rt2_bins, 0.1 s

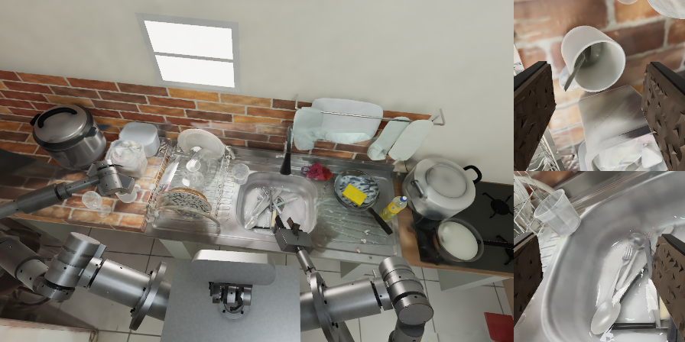R 351 -157 137, 87 35 -35, 12 -84 -53, 56. L 389 534 273, 21 31 -93, 15 93 34, 43. Camera -124 -40 1328, 51 1 -86, 6 -100 3

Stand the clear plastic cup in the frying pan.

0 128 128 128 128 128 128 71 112 130 138 129 137 119 111
